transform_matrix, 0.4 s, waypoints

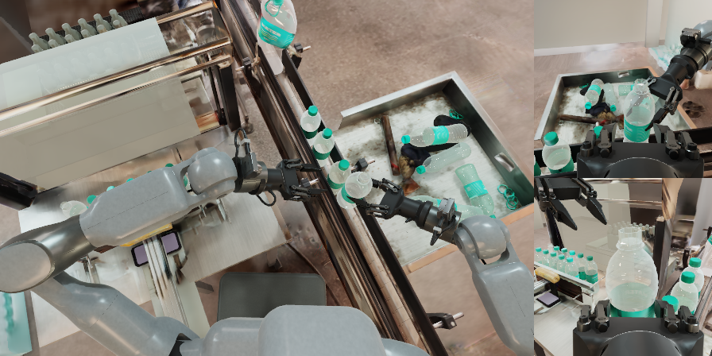R 418 -207 391, 48 78 -39, 85 -52 1, 59. L 406 -98 482, 19 -86 -48, -98 -22 0, 55. Camera 116 27 1228, 37 1 -93, 2 -100 0
right matrix: 0.201 0.854 0.481 0.418 0.339 -0.521 0.783 -0.207 0.919 0.006 -0.394 0.391; gripper: 0.059
left matrix: 0.109 -0.976 0.188 0.406 -0.471 -0.217 -0.855 -0.098 0.876 0.005 -0.483 0.482; gripper: 0.055

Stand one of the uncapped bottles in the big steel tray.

right matrix: 0.307 0.649 0.696 0.477 0.259 -0.761 0.595 -0.326 0.916 -0.003 -0.401 0.387; gripper: 0.018
left matrix: 0.153 -0.952 0.266 0.452 -0.459 -0.307 -0.834 -0.131 0.875 0.006 -0.483 0.427; gripper: 0.056
